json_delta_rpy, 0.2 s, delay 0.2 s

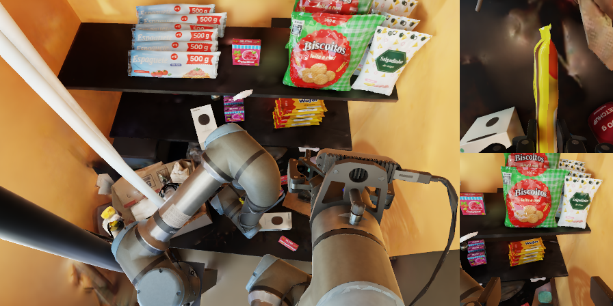R 273 -145 1024, 80 -17 -58, -13 -99 11, 88. L 395 -1 137, -1 -10 -99, 99 -13 0, 22. Camera 82 0 1462, 39 8 -92, 9 -99 -5

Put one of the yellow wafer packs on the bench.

{"left": {"position": {"x": 0.3, "y": 0.1, "z": -11.2}, "grip": 0.25}}
